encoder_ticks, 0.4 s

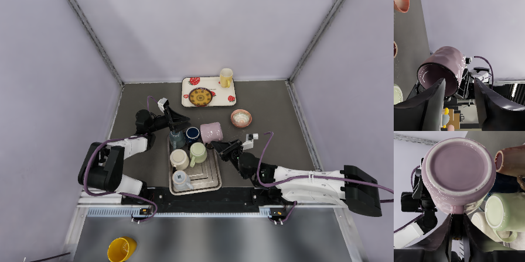R joints 68 56 18 29 40 82, 195 -37 193, 87 47 -15, -2 -26 -96, 13. L joints -12 85 32 55 58 -90, 291 85 223, 35 -94 1, -2 0 100, 41. Camera -108 18 852, 48 3 -88, 0 -100 -4
2819,2684,2250,2376,2505,2986,13,1915,3019,2409,2677,2706,1025,41

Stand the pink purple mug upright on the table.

2807,2701,2280,2428,2528,3043,0,1909,2994,2366,2669,2694,1025,40
